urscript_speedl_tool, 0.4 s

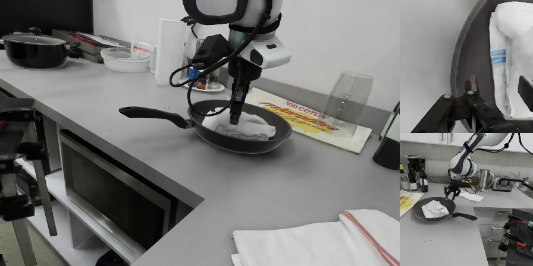R 121 209 574, 7 96 28, 20 -29 94, 50. Camera 312, 6 43 90, 99 -14 0

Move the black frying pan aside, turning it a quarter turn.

speedl(in_tool([0.003, -0.069, -0.016, -0.18, -0.05, 0.23]), a=5)
rq_move(165)
